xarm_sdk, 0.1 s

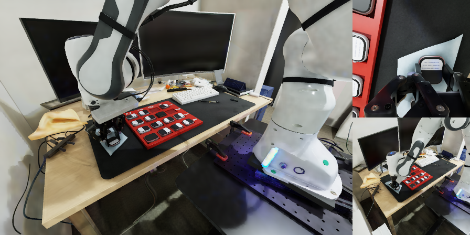R 461 365 16, -1 0 -100, -15 99 0, 40. Camera -3 475 368, 61 -60 -52, -70 -72 1
arm.set_servo_cartesian([460.6, 365.0, 16.1, -179.9, -0.4, -171.7])
arm.set_gripper_position(390)

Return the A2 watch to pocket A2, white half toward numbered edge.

arm.set_servo_cartesian([460.8, 363.9, 28.4, -179.9, -0.4, -171.3])
arm.set_gripper_position(271)
